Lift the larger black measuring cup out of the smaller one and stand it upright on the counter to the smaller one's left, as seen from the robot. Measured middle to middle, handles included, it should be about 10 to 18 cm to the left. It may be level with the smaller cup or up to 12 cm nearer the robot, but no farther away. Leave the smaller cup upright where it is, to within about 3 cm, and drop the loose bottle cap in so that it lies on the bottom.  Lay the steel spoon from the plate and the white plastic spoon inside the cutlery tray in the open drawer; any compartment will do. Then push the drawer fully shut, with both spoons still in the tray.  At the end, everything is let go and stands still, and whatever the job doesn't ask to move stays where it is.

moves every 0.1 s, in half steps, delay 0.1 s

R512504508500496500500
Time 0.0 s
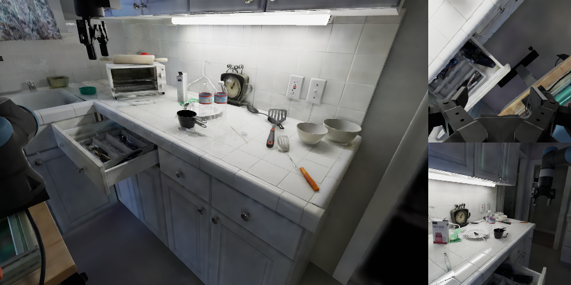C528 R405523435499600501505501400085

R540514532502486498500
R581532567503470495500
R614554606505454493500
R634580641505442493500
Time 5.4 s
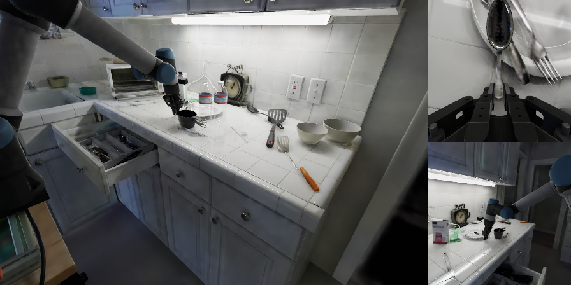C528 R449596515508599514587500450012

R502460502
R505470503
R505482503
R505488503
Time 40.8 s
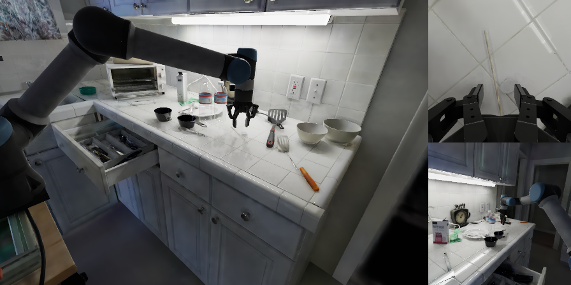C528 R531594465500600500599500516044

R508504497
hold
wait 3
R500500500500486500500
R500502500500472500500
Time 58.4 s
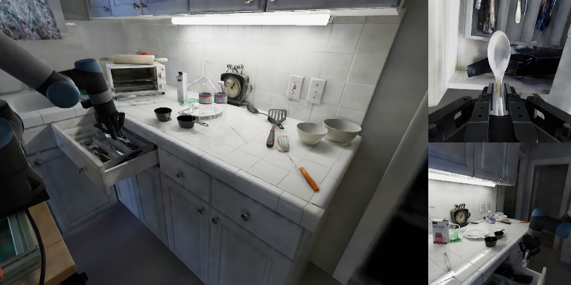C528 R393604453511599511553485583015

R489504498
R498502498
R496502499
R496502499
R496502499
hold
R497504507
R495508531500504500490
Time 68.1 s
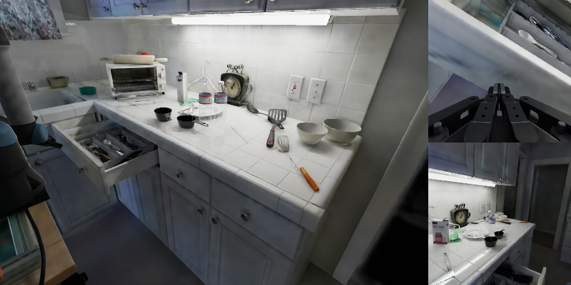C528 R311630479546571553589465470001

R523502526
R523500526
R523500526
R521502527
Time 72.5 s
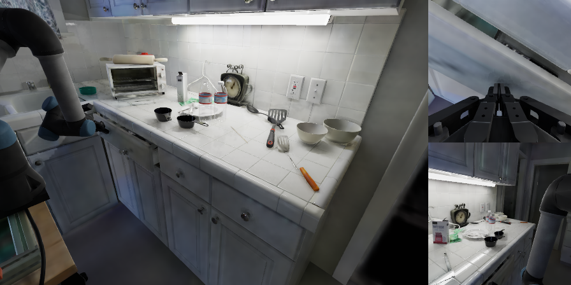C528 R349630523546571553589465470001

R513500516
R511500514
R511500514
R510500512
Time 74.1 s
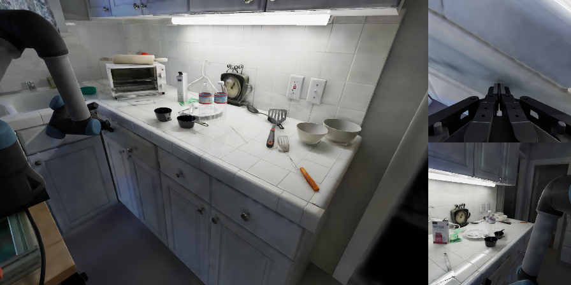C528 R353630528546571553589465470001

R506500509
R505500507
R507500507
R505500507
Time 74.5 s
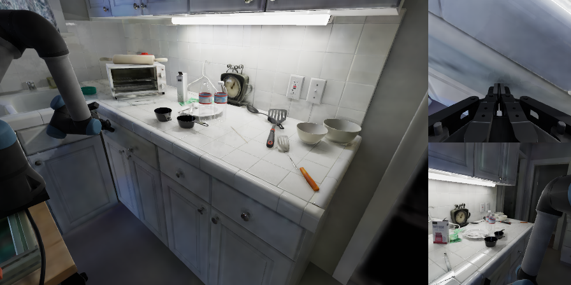C528 R353630529546571553589465470001

R505500505
R505500503
R505500503
R503500504
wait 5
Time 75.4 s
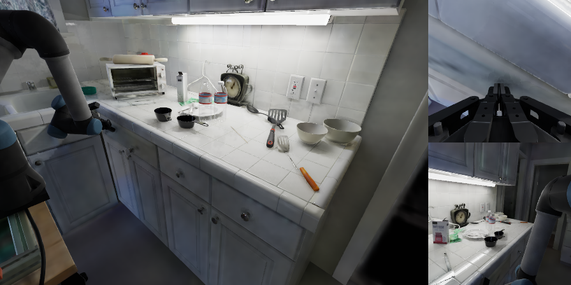C528 R354630529546571553589465470001

hold
R492498491
R485494482
R479492475
R485492482
R485488484500500500540
R483484483500500500540
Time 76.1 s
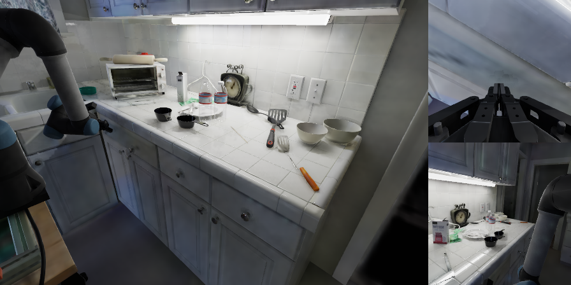C528 R352630526546571553589465470002

R478478477502500500540
R475480476502500500540
R475478476500500500540
R477478475500500500540
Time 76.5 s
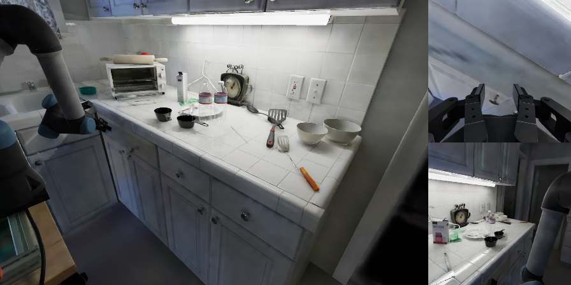C528 R348627522547571553588465469052

R478478477500500500533
R478480477500500500520
R483484483500500500508
R490490490
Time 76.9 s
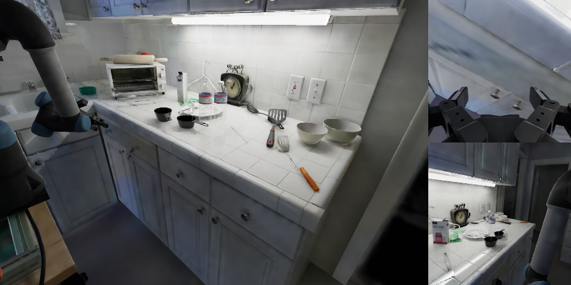C528 R345623519547571553588464469085

R495496495
R495498497
R495498497
R495496497
R495498497
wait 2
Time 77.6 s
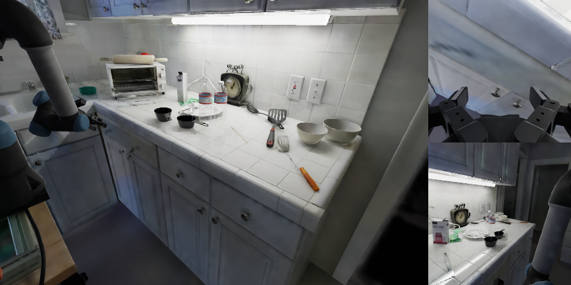C528 R344623518547571553588464469085

hold
hold
hold
hold
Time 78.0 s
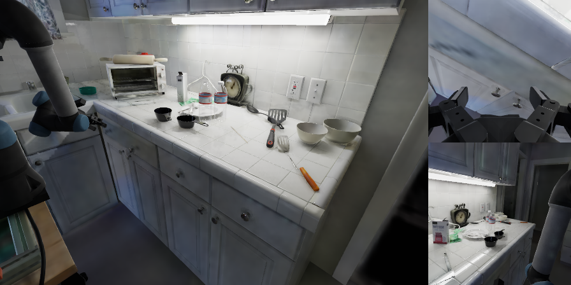C528 R344623518547571553588464469085

hold
hold
hold
hold
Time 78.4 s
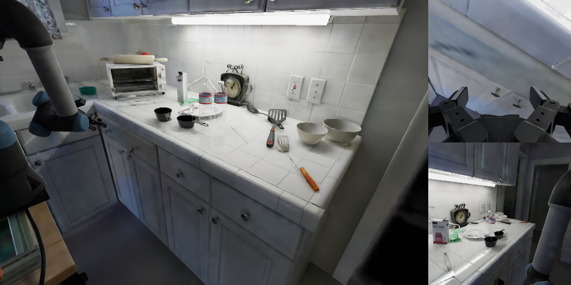C528 R344623518547571553588464469085

hold
hold
hold
hold
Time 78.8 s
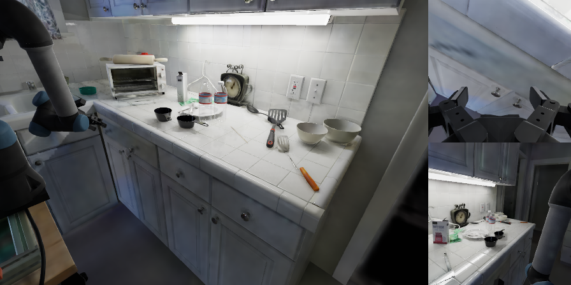C528 R344623518547571553588464469085

done
